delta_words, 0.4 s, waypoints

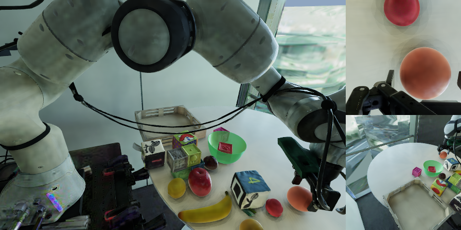R 412 450 337, -1 100 1, 13 -1 99, 88. Camera 493, 2 47 88, 100 -4 0

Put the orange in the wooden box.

R left 1 down 17 near 1 tipaway 0 close 4
